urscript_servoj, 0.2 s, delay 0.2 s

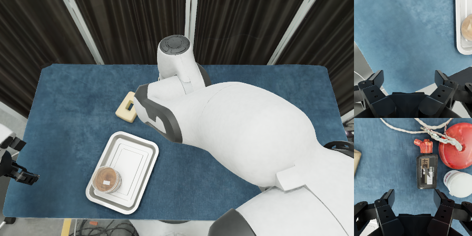R joints 28 28 -3 -113 3 139 -24, 548 10 88, -3 0 -100, 2 -100 0, 65. L joints 17 -17 17 -162 8 145 8, 307 444 150, 0 -1 -100, -44 -90 1, 85. Camera 208 -16 859, 37 3 -93, 4 -100 -1
servoj([0.4934, 0.4827, -0.0560, -1.9755, 0.0604, 2.4285, -0.4108]) # right
rq_move(60) # right
servoj([0.3012, -0.2914, 0.2956, -2.8236, 0.1415, 2.5361, 0.1326]) # left
rq_move(1) # left

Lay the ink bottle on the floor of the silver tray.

servoj([0.4464, 0.5221, -0.0493, -1.9266, 0.0462, 2.4332, -0.4481]) # right
